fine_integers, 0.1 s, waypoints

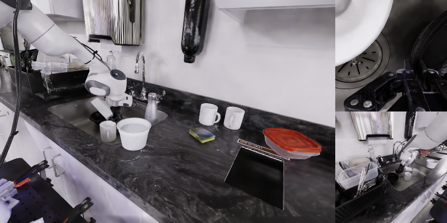R 610 262 47, 22 42 -88, 1 90 43, 14. Camera 31 -470 490, 79 48 -38, 55 -83 8
60961,26170,4735,809,28549,6475,1396

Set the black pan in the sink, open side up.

60651,26093,4821,841,28584,6395,1
